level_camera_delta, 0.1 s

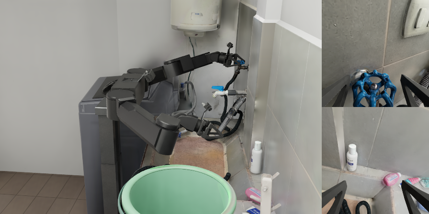R 246 611 1342, 93 34 -12, -3 -26 -96, 90. L 491 474 2101, 83 11 -55, -56 -1 -83, 81. Base. Camera 834, 0 34 94, 100 0 0

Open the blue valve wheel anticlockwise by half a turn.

R500500500500500500501 L500499500500500500488 B500500500
